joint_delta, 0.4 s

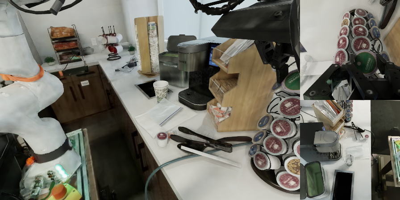R joints -42 9 2 -97 12 128 -34, 562 -429 624, 39 -11 -91, 21 98 -3, 45. Camera 199 -551 762, 34 80 -49, 90 -43 -10

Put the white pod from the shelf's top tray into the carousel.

R490519508524523491492460
